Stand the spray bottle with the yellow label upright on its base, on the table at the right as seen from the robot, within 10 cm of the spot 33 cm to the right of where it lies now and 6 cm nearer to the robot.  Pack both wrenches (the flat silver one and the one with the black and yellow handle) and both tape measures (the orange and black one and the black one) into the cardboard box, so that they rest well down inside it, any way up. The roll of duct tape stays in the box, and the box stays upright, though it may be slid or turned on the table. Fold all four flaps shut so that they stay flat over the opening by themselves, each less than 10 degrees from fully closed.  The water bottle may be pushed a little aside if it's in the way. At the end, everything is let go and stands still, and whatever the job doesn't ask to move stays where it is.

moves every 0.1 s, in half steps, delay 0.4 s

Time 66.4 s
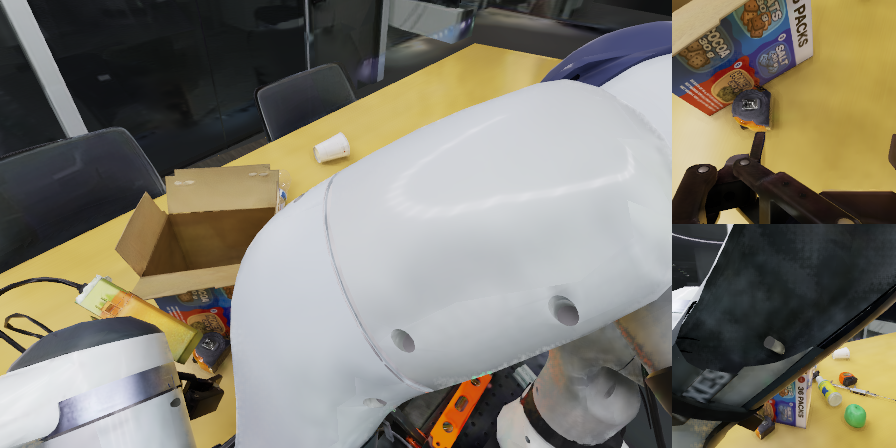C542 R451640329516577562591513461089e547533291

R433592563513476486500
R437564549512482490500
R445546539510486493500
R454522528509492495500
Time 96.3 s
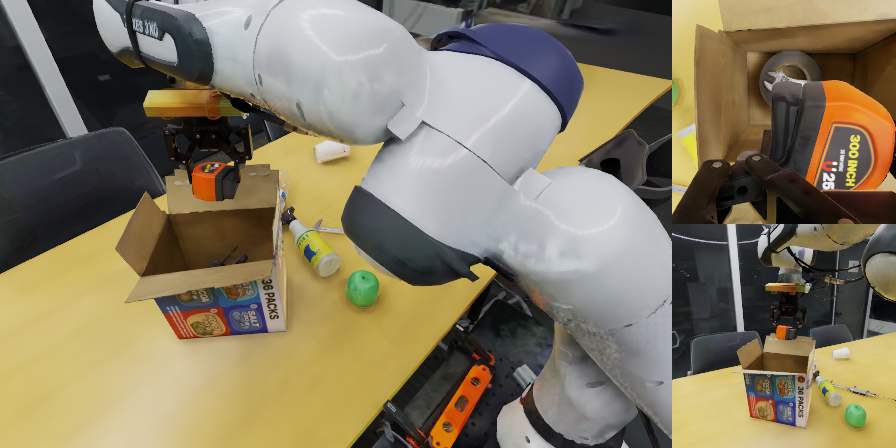C542 R448610400499598481400497492079e528544324

R496492495503502495490
R497494497503502495490
R498498501503504495490
R499500504503504497490
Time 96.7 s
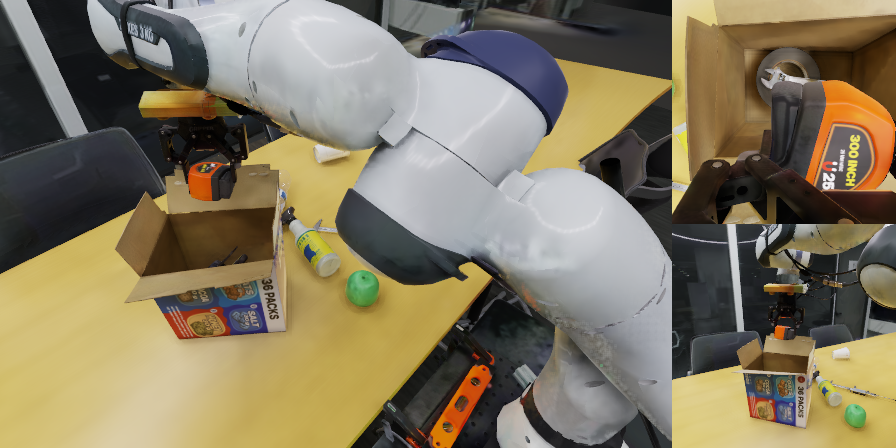C542 R446610401499598482400498491079e526546325

R501500504
R501500504
hold
hold
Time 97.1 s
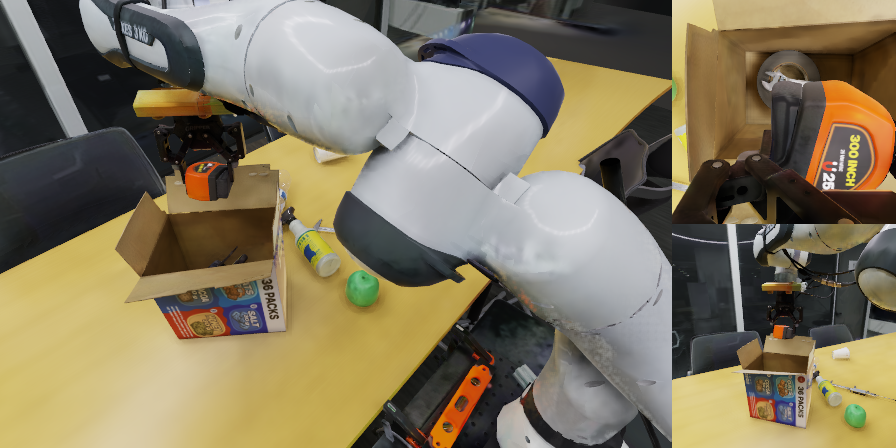C542 R446609400501598482400499491079e526547325

hold
hold
hold
hold
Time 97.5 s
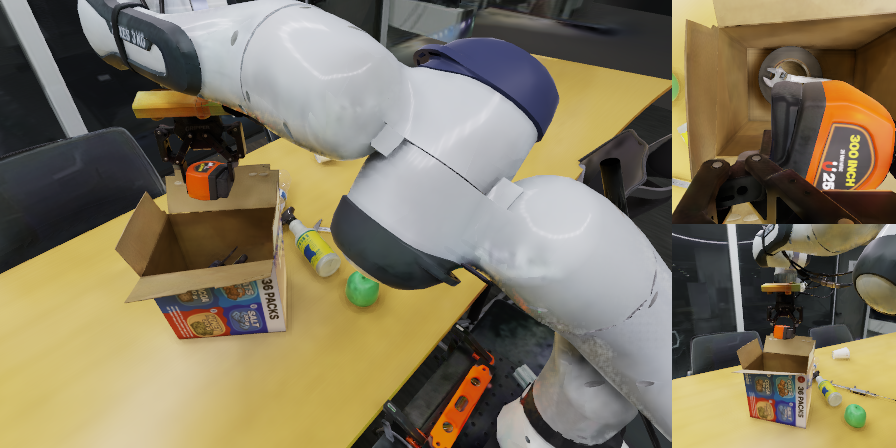C542 R446609401501599483400500492079e525548325

R500516494
R501532489
R501570483
R502604479
R500628479
R502640479
R505636480
R508628483
R510618485
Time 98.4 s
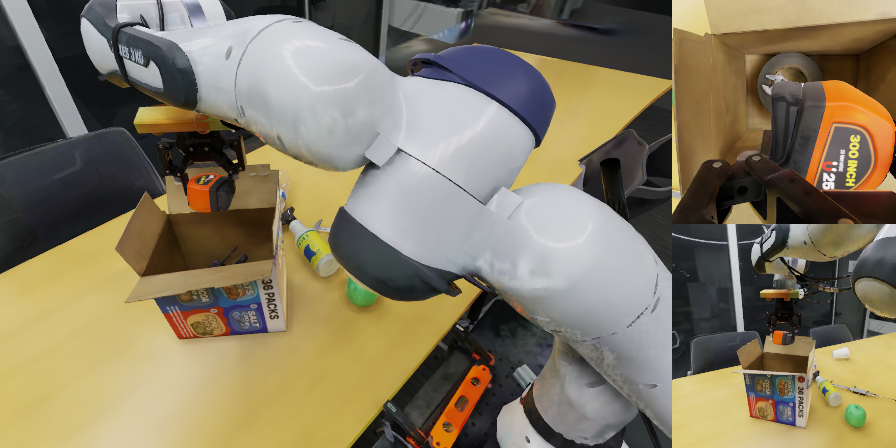C542 R445617398502598482400501493079e524549322

R511610486501496504490
R511608486501496504490
R511608486501496504490
R511608486503496503490
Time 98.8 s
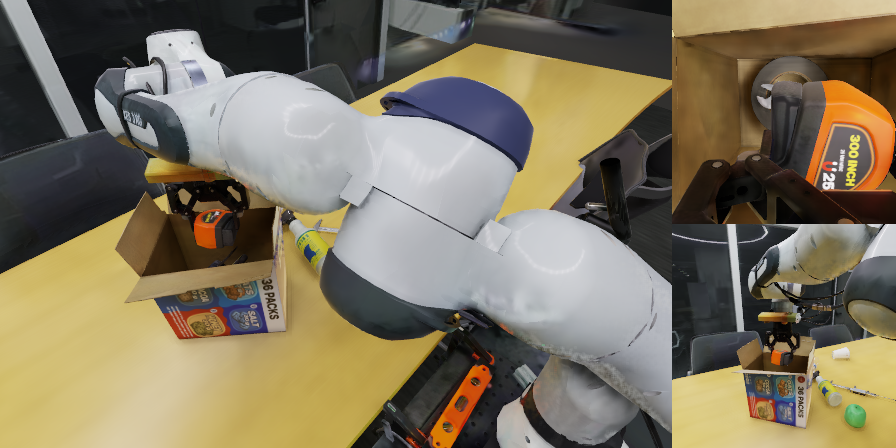C542 R445636394503598482400502494079e521553317

R511608486503494503490
R511596488503494503490
R512584490503494503490
R511560495504496505490
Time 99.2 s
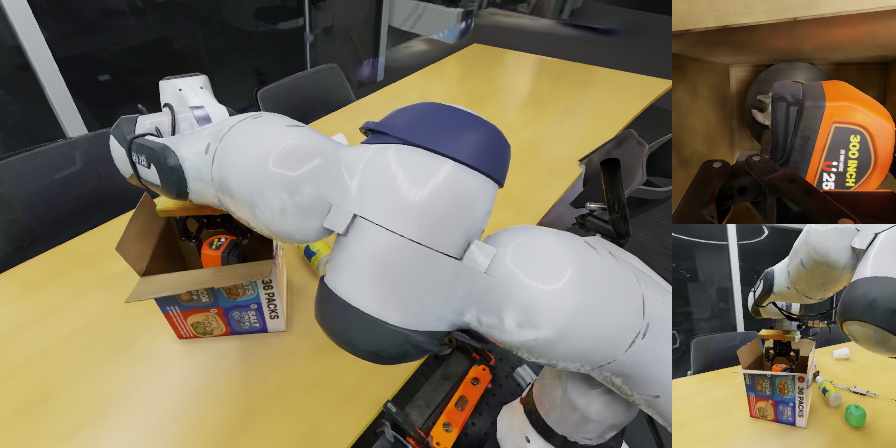C542 R445651392503598481400502494079e519557315

R510542499504496505490
R509524502503496503514
R509516502503494503511
R509512502503494503511
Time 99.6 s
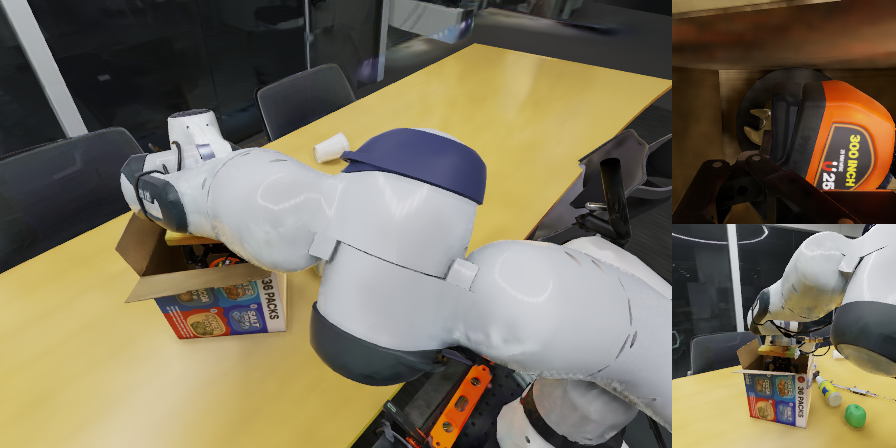C542 R446664389503598481400502494079e516562313

R509510502503496503506
R509512502503496503500
R511512501501496504500
R512512499
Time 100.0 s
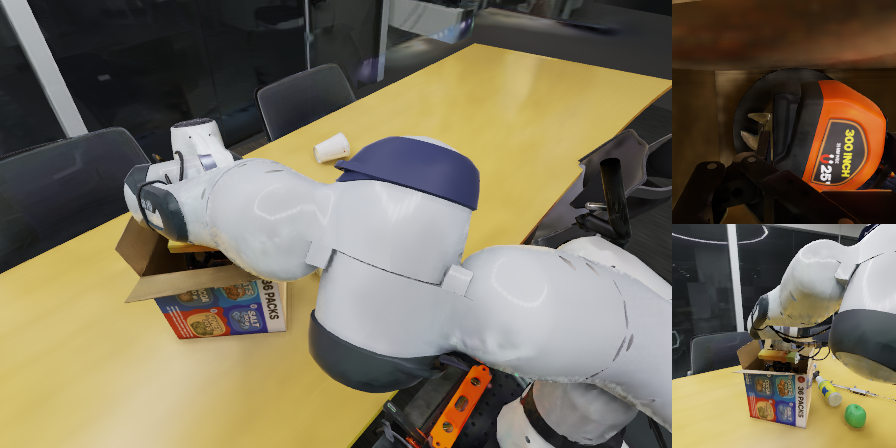C542 R446667389503598482400501494086e516563313

R511510495
R506506492
R502500493
R500496494
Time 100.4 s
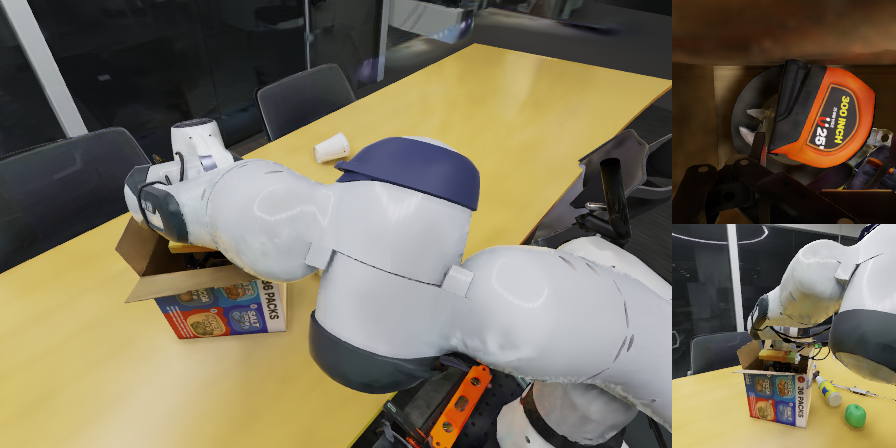C542 R446668390502599483400501493090e516563313

R499496498
hold
hold
hold
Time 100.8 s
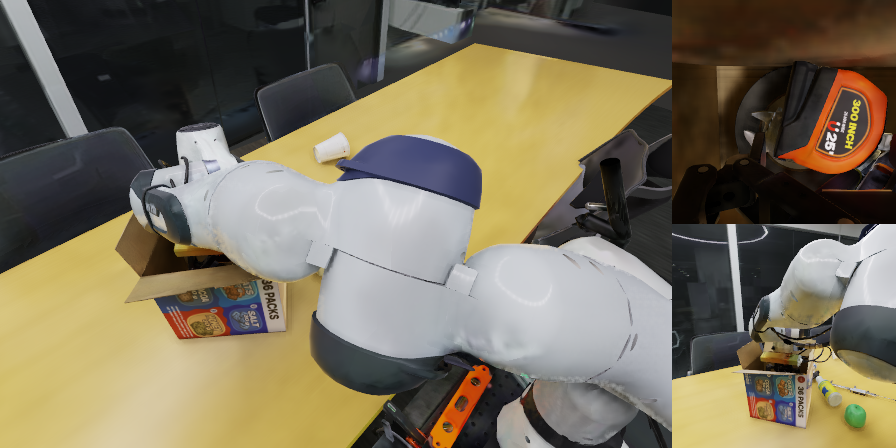C542 R447669389501598483400500492090e516562312

R501502502
R501502504
R501502504
R501502504
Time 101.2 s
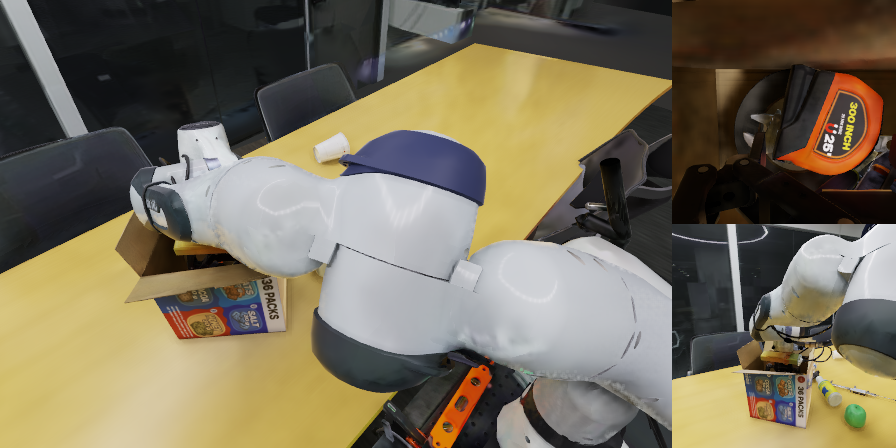C542 R447668389501598482400499492090e517561312

R501502504
R501502504
R501502504
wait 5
R499482504
R498462509
R496416516502500499460
R495374520500500500460
R497332520498502499460
R498310515496502499460
R488306510496518499460
R478310504495534497460
R463346494496558495460
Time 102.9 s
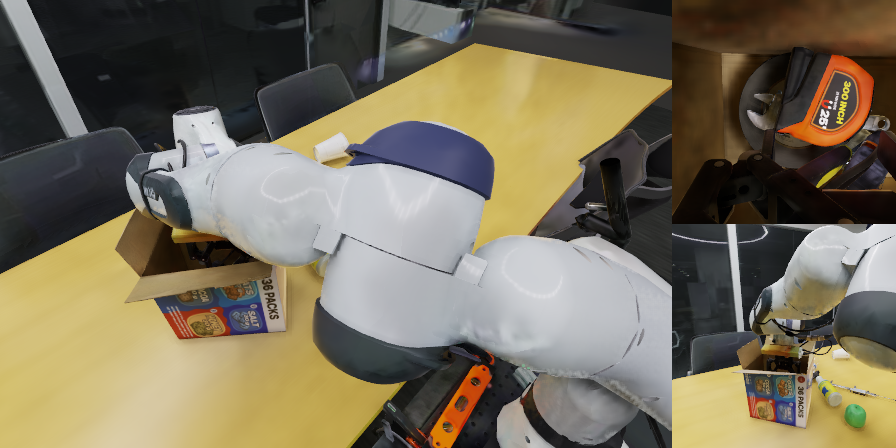C542 R447660393501599485400500490072e518559313

R450378487500574494462
R444414479502584491471
R438436472504586491481
R435448471502588491491
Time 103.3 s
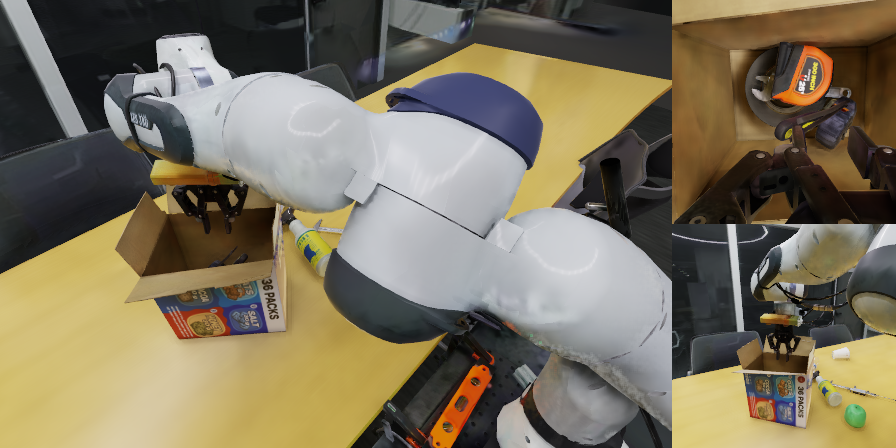C542 R444632397498599485400498500034e522551316

R433454471504590491500
R434458473504592491500
R433460476504592491500
R431464476504590493500
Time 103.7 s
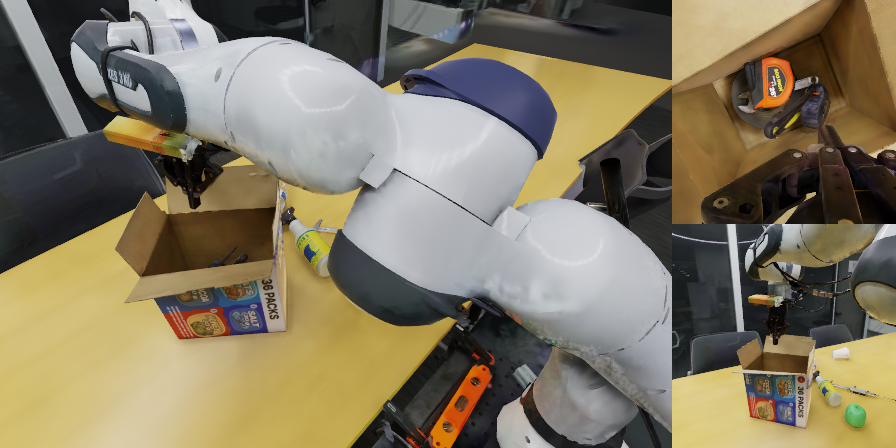C542 R436618396493599488408498539000e523549318

R429464477504590493500
R416472477505588496500
R403480474506586498500
R380506475507568508500
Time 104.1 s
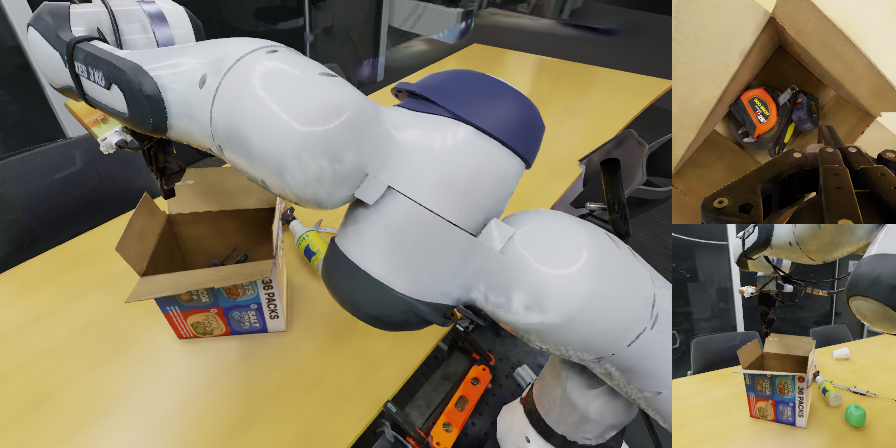C542 R427610394490599494435498576000e522552319

R361532474508552519500
R364570477508530521500
R373598479508516519500
R428620481501508502500
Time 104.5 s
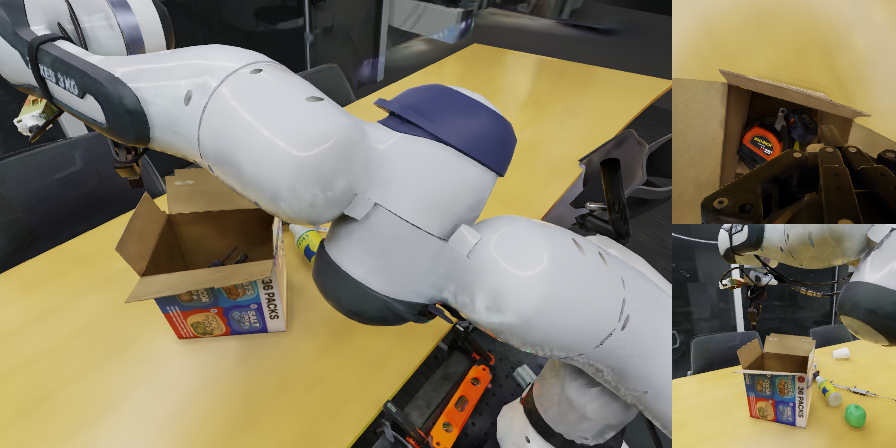C542 R414603393486599502475495597000e519557323

R478630483495504489500
R538594487488502474500
R579552485486502467500
R609514481484502465500
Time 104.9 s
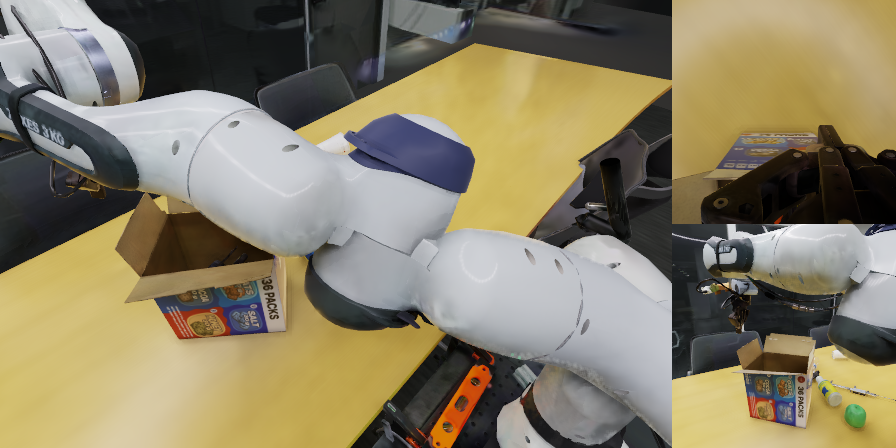C542 R397611391477597509492489599000e515566327

R625490478486500467500
R624504474489498476500
R620526467489498484500
R601558460491498490500
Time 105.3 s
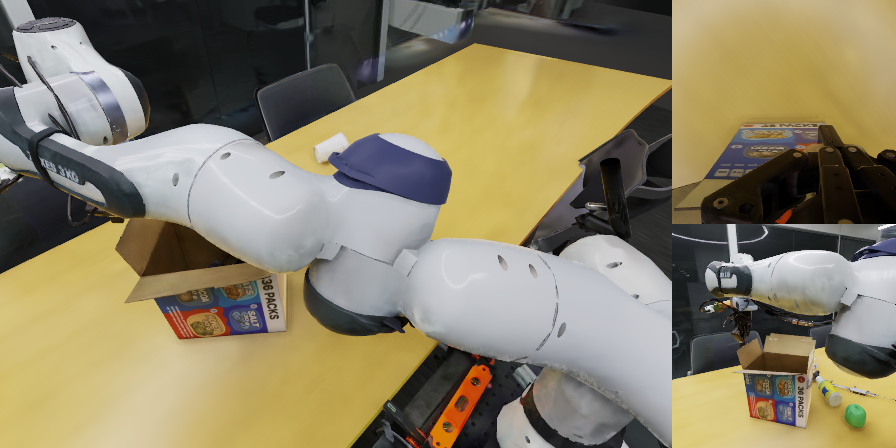C542 R402625393488599506493493600000e513571329

R582578461492498494500
R572564469
R566542475
R558516479
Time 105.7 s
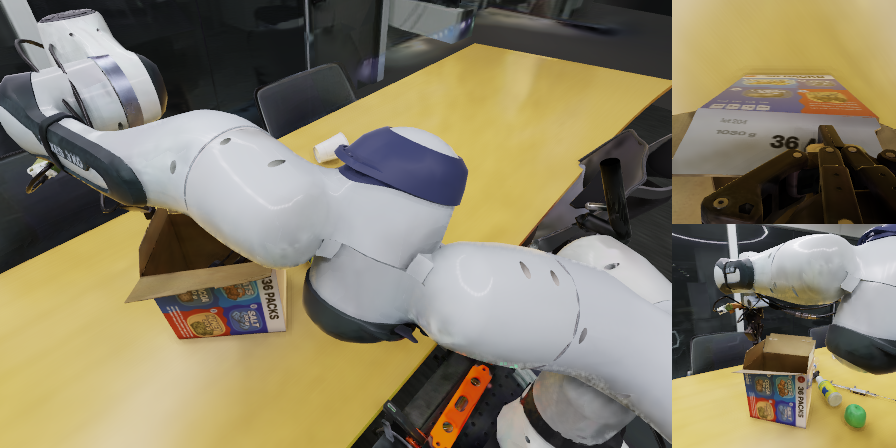C542 R417625395498600503492497600000e514567323

R553498480
R553480480
R554466484
R576436490
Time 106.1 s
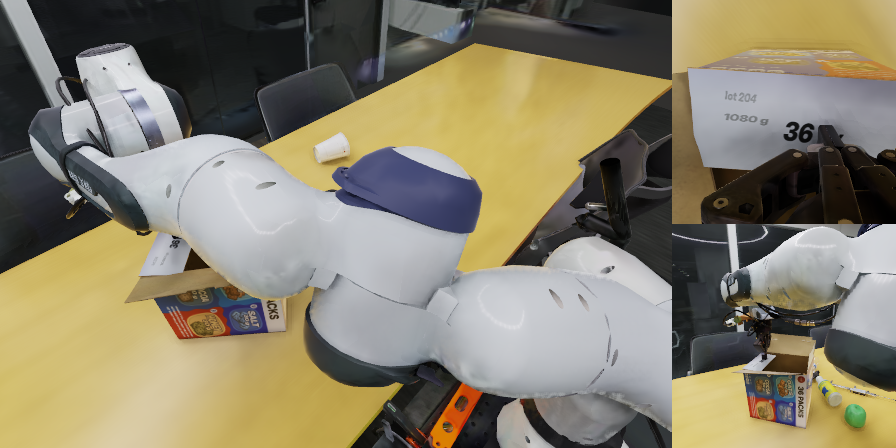C542 R427635393501600501492499600000e515565312

R596410495
R620388496
R633378492493498504500
R644378487491498505500
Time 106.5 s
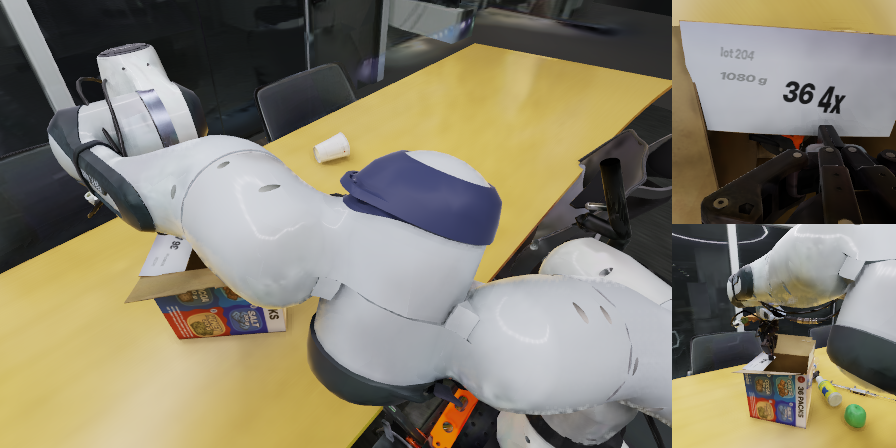C542 R435634394502600502492499600000e517562307

R646382485489498505500
R652416479489498505500
R655448476488498503500
R652496470488498503500
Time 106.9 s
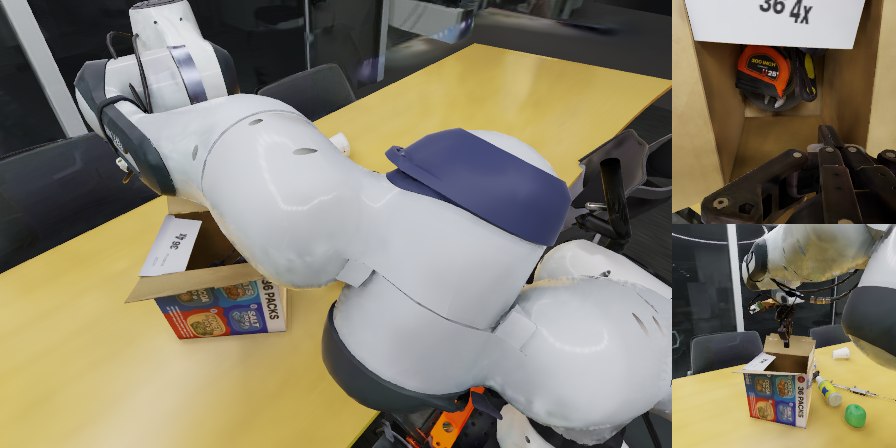C542 R451619400502600505492495600000e522554302

R647528468490498503500
R604566470493496504500
R562590476497496505500
R498592478500496506500
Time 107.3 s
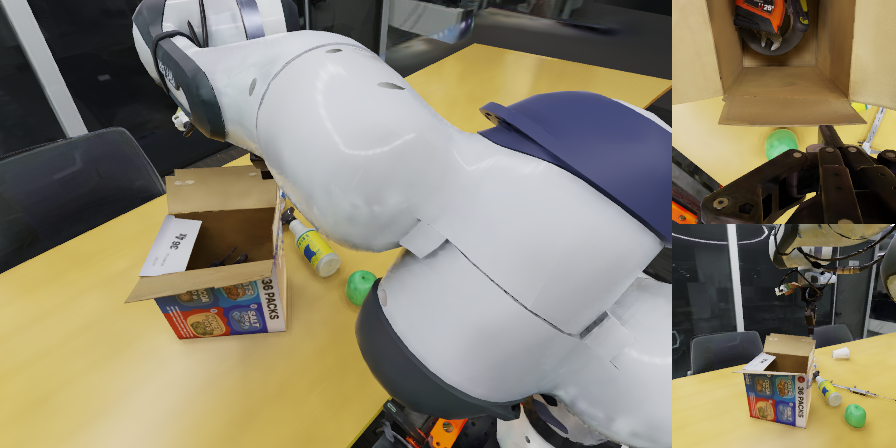C542 R475606403502600504493496600000e530545296

R447586482502498508500
R400542485502498508500
R372502491504500505500
R360488499504504505500
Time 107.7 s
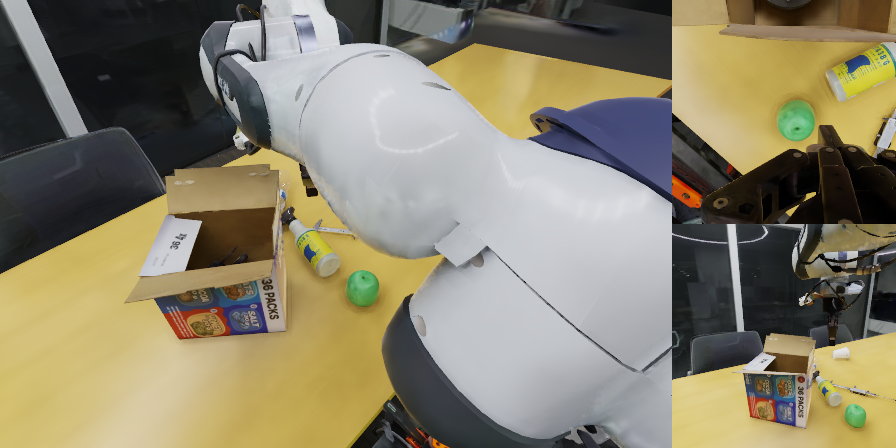C542 R492617401503600499493501600000e534544290

R355490503502504506500
R378516502500504506500
R400538500497504505500
R425542499499506504500
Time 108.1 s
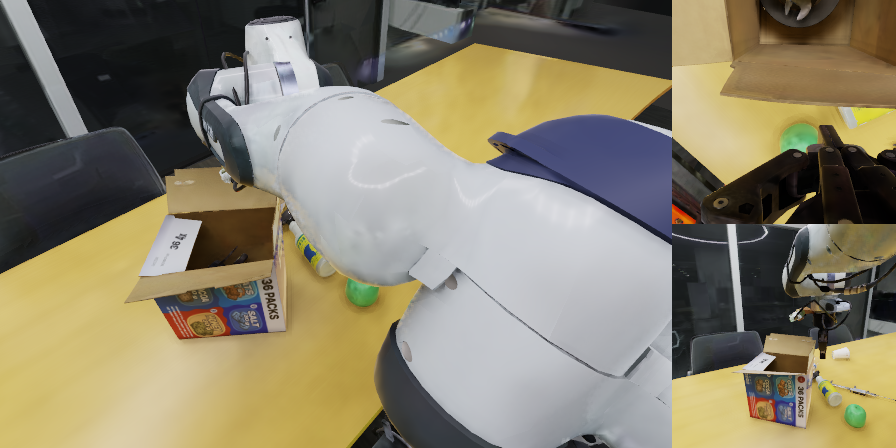C542 R482627398503600500490500599000e531547291

R442536500499506504500
R456518500501506504500
R464502498501504504500
R470496498502504506500
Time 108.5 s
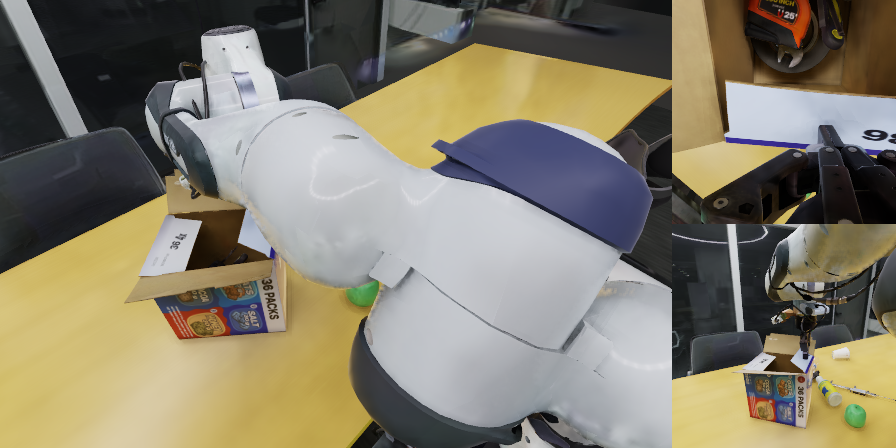C542 R467632398502600500489500599000e527550295

R472494498500504506500
R474494497500504506500
R474494497499504504500
R479494498
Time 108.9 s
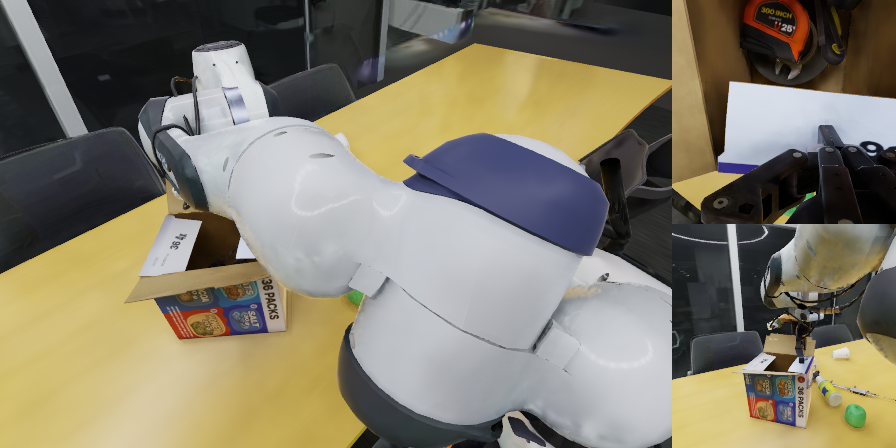C542 R464636399503600500490500599000e524553297

R485496498
R493496498
hold
R503498497
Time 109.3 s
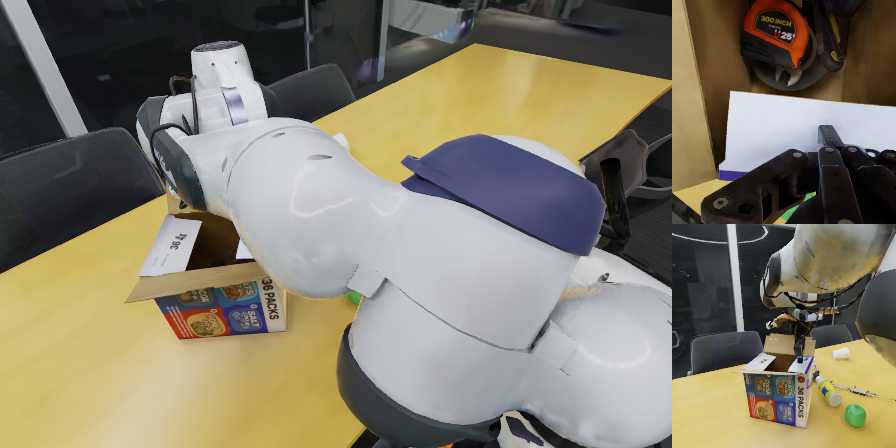C542 R462636398501600500491500600000e524553297

R503498497
R503498497
R503498495
R503498495
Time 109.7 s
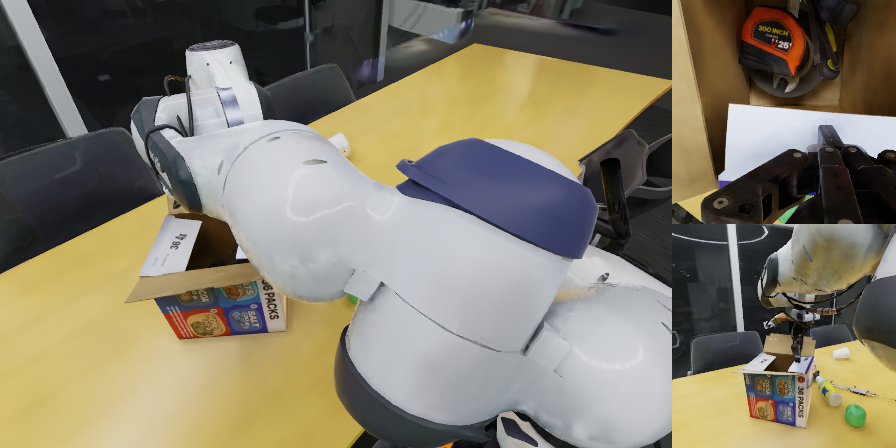C542 R461635399500600501492499600000e523554297

R503498497
hold
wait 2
R497490505501492502500
R493482510499482502500
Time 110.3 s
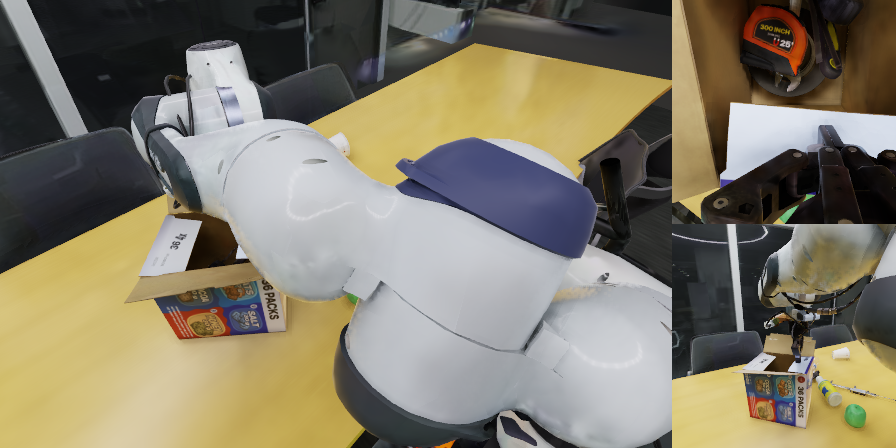C542 R461636398501600500492500600000e523554298

R484468523497460505500
R478454533495440506500
R472442541494424508500
R469434544492416509500
R465430544490410509500
R462428542490408509500
R460428541490406509500
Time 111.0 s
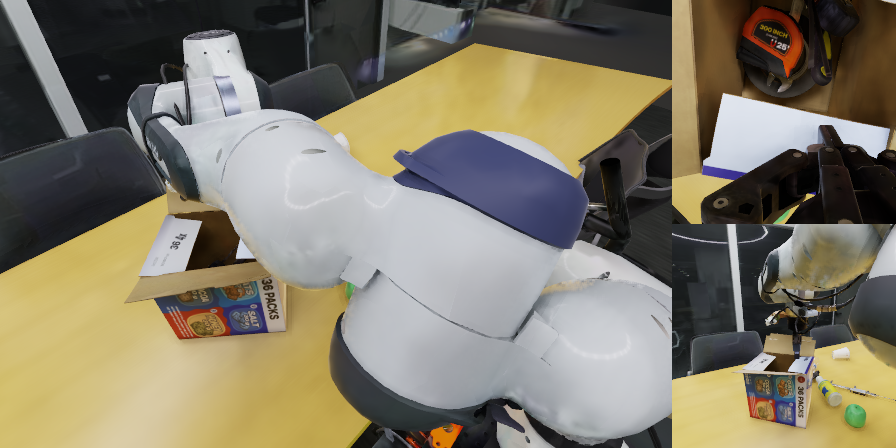C542 R458632402499600500473499596000e523554301

R460428541492406509500
R460430541493406506500
R460432541493406506500
R460436549496408507500
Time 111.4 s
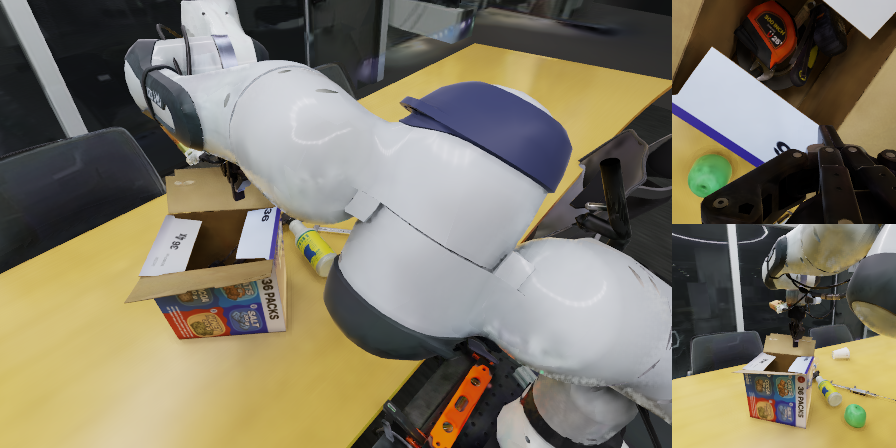C542 R454622410496600496436500577000e523550313

R460442557498408507500
R463464586505416511500
R462488611512424513500
R467532630517448514500
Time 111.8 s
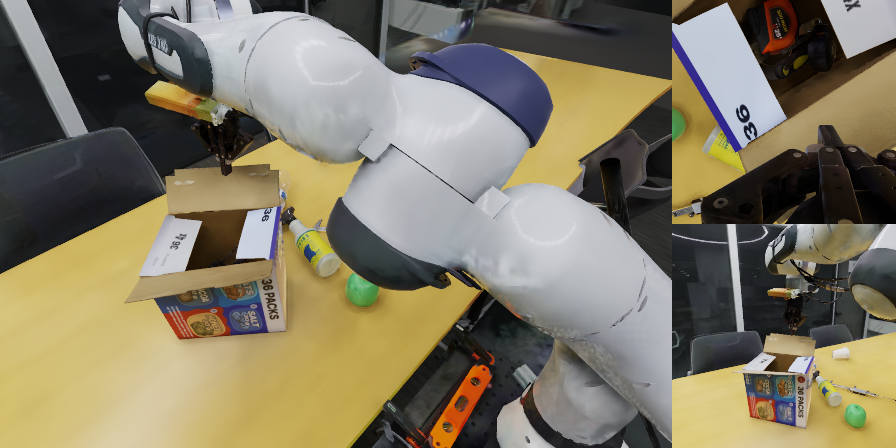C542 R448612417494599490409498540000e525549328

R468572634518468513500
R474618595512480505500
R473646556508488498500
R472658510500490492500
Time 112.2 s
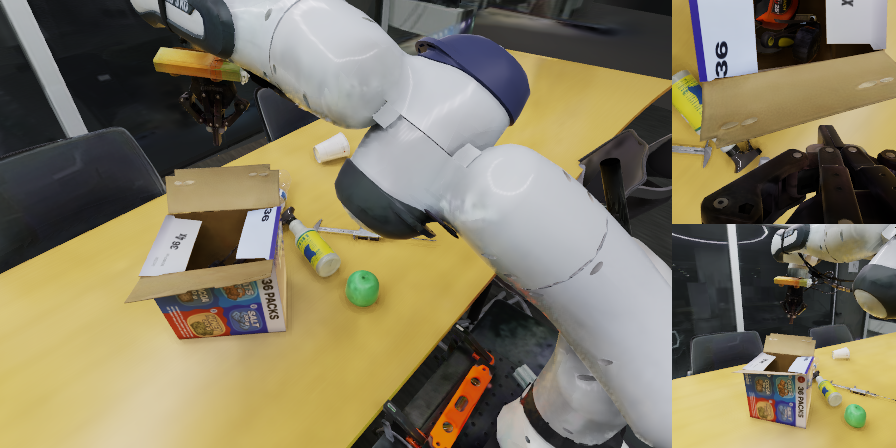C542 R444603429488599489401489503000e527554346

R475656484496492487500
R481618462494494485500
R489580449492496486500
R495526439492498486500
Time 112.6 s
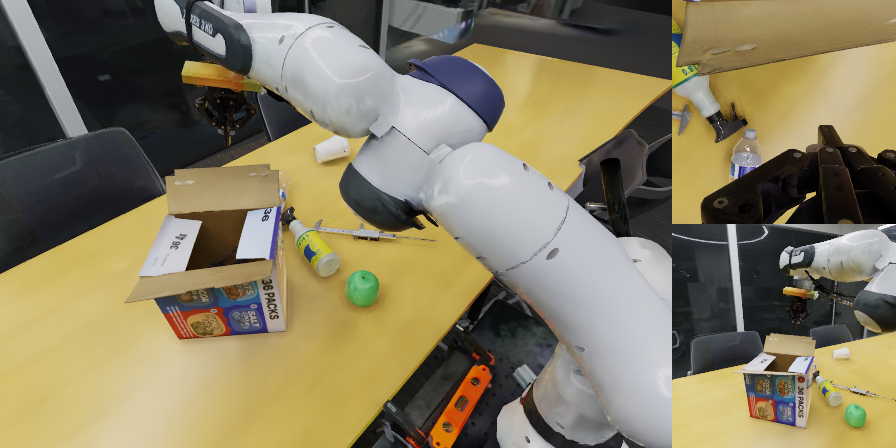C542 R443616443486599490401486494000e527563358

R500486429492498486500
R505460426492500486500
R512446426494500485500
R516446418497502488500
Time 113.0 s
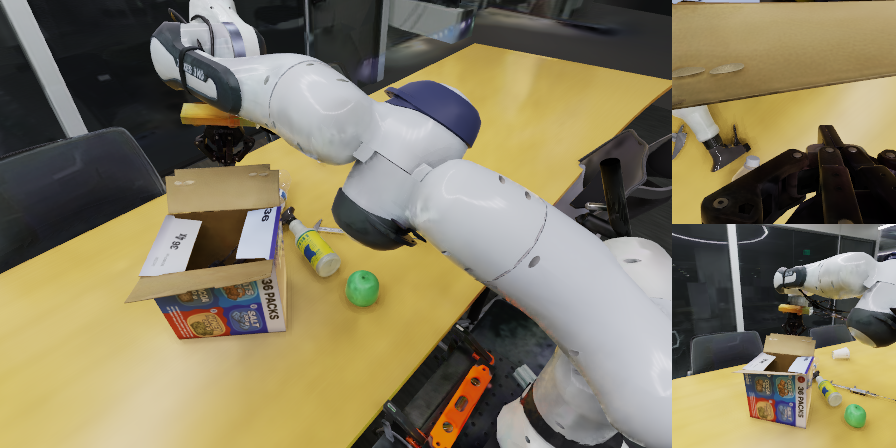C542 R442632437494599485401492492000e524570358

R518454411499502490500
R522482396502502491500
R527504380502502493500
R528542390
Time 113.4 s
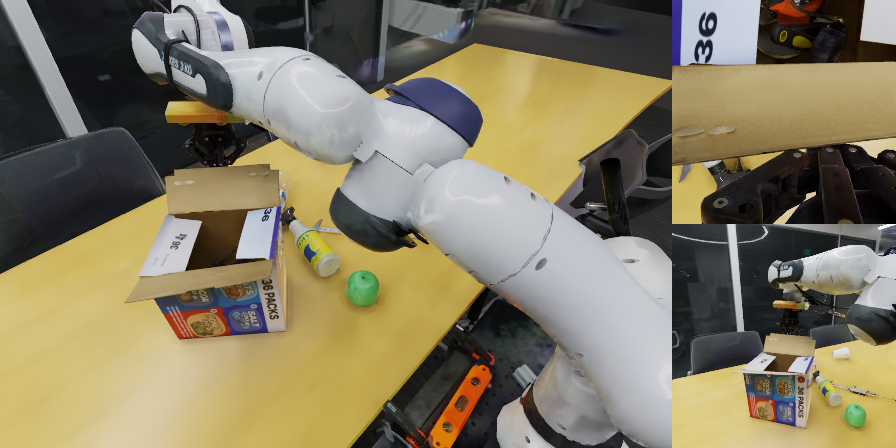C542 R441626427499598480400497491000e524567354

R528572404504502499500
R533594426
R535602442
R535578450504500501500
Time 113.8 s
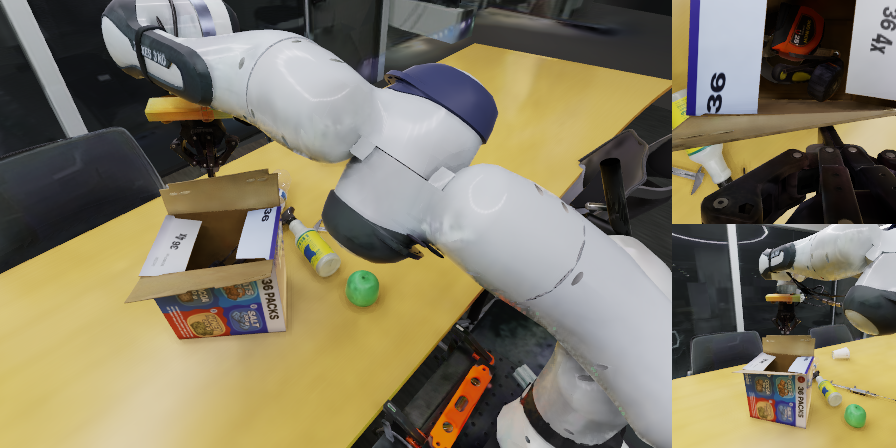C542 R441619413502598481400500491000e522559341

R532552451
R527526450
R523512452
R520508467
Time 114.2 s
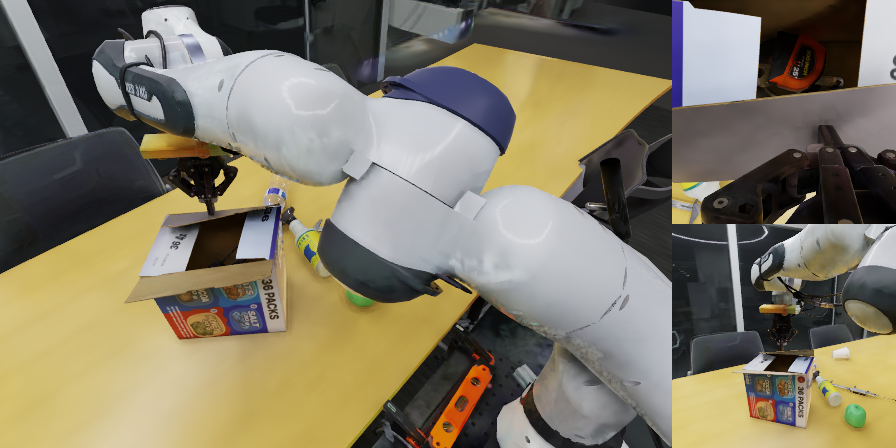C542 R442630402502598482400501493000e521554326

R520508482
R519510492
R516510497
R514510498
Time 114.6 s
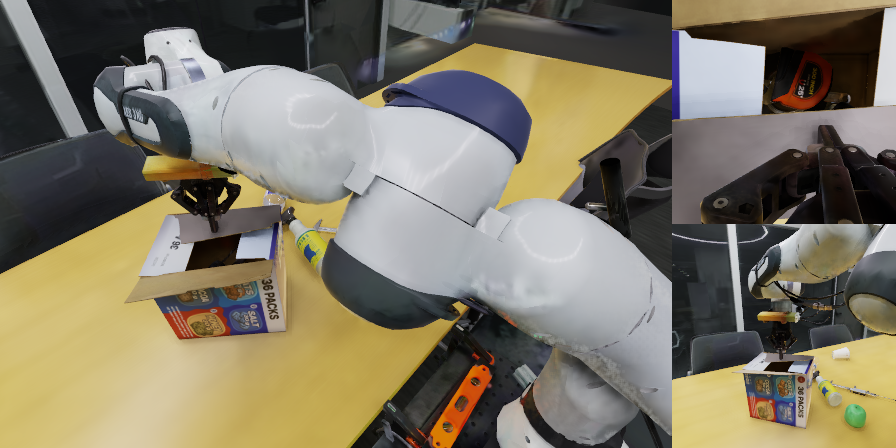C542 R444633395502598483400501493000e522552319

R512510499504496501500
R512508497
R510506497
R506504498
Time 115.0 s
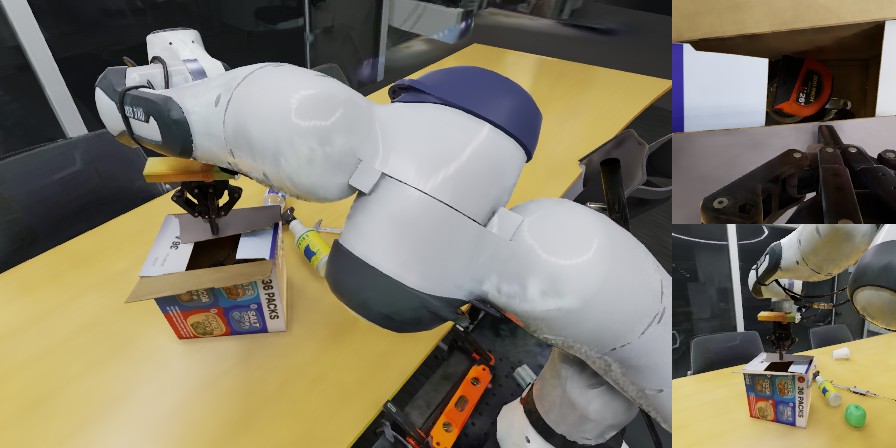C542 R444633394502598482400500494000e523550318

hold
hold
hold
hold
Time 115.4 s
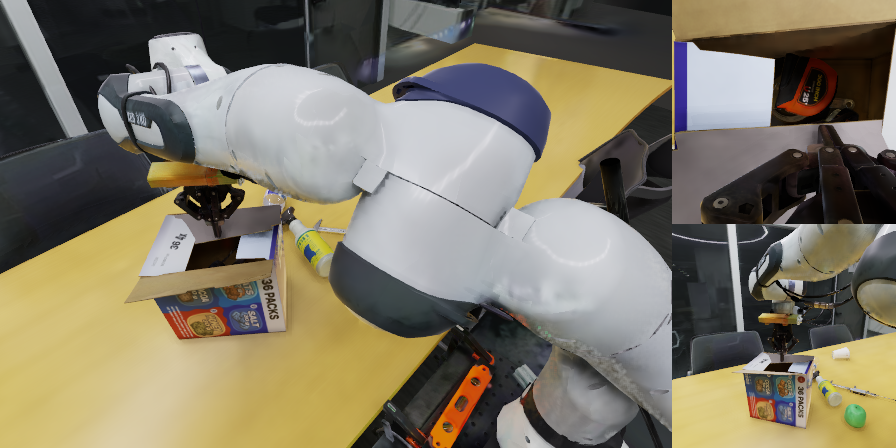C542 R446634394502599484400500492000e523549316

hold
R498488486504500501500
R499478469509500502500
R502454427520500503500
R505434390526500503500
R509418358533504505500
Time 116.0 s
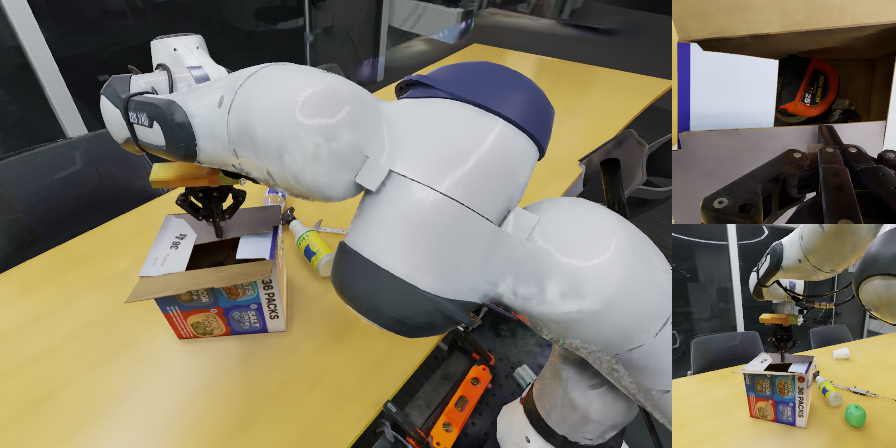C542 R446634394502599484400500492000e524548315

R512412340535504506500
R518422334536506508500
R521436338534506509500
R524472347527506507500
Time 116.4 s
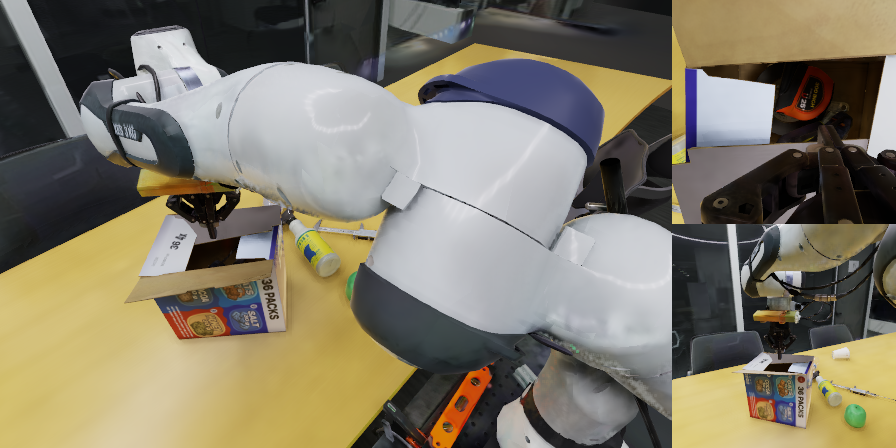C542 R446628385501600494401501489000e529544304

R525500357521508506500
R526528374518508505500
R525542384516508506500
R511566432512508507500
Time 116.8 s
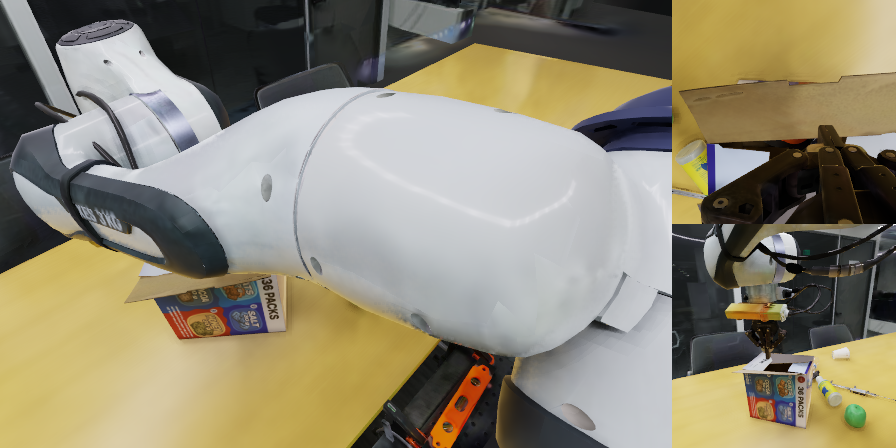C542 R447616358498599511401500488000e545539282

R498586473509508508500
R485600527507508508500
R476608561504508507500
R469606578502506506500
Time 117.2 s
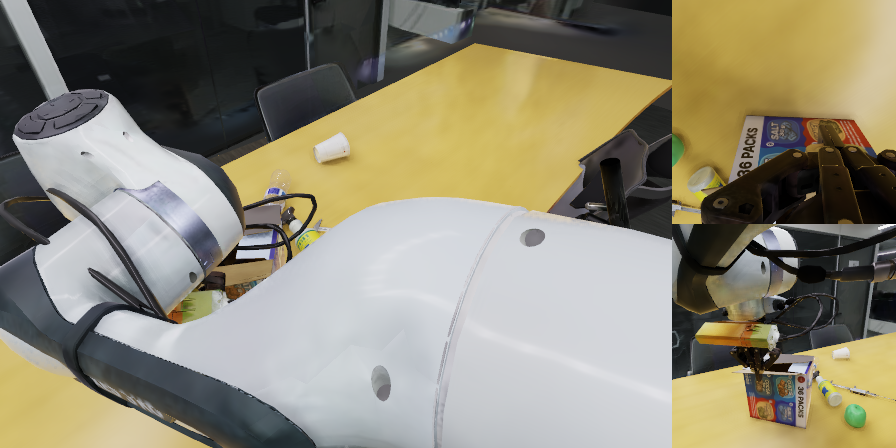C542 R453622336499599517401501488000e557540268

R465602581502504506500
R463562567502502506500
R465528550
R464484527500500506500
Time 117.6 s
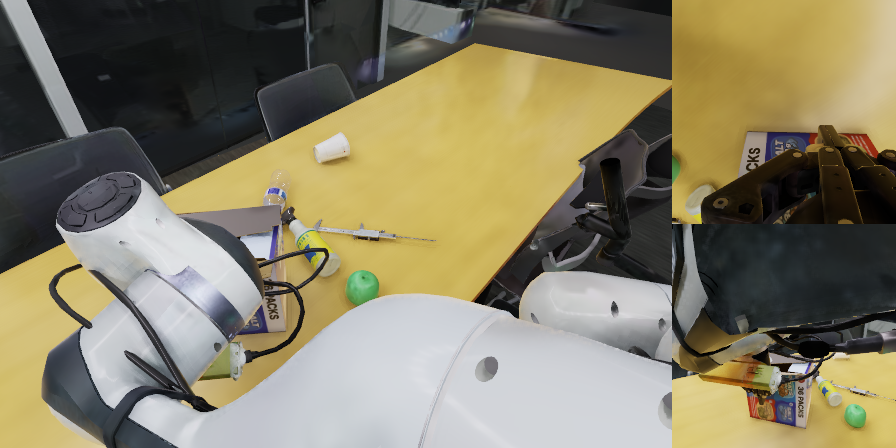C542 R454639337498598520400500491000e556545264

R462456511500498506500
R462440505498498507500
R469430507
R478428509
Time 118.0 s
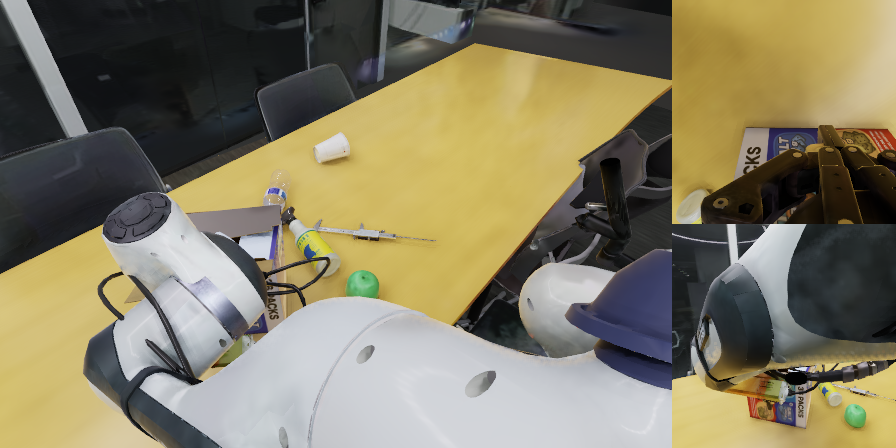C542 R454650347499598521400501492000e547549267

R480428510
R481430514
R480430518
R481430520
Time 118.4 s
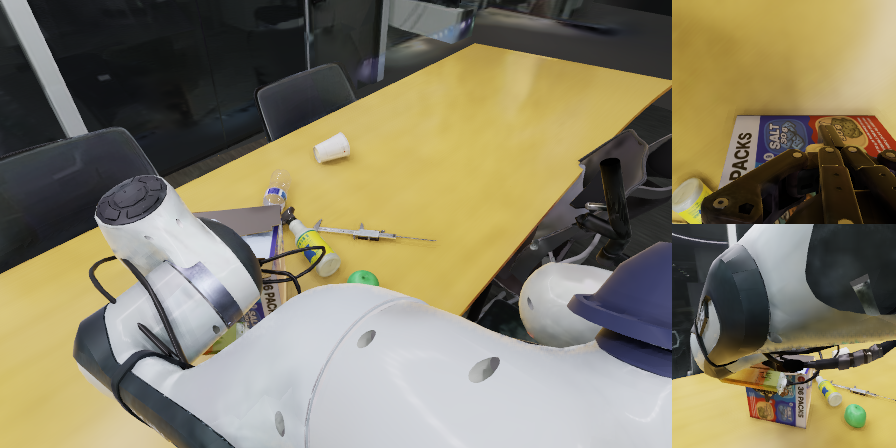C542 R451645350497597522400498491000e547548268

R478432525
R477432530
R477430534
R476430545
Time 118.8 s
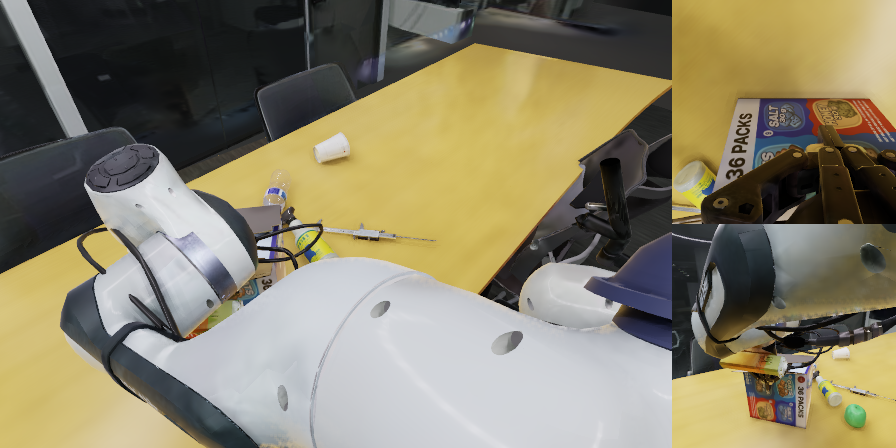C542 R451637353496597523400498491000e547547269

R473430552
R469436565
R466440577
R466456589494500500500
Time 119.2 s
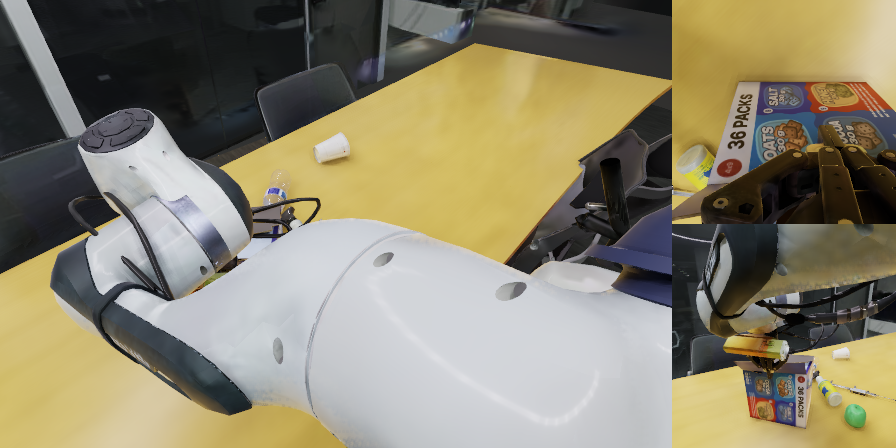C542 R450630359496597523400498492000e546545272

R461474595491500498500
R461506586489498499500
R462530576489498499500
R462546557489498499500
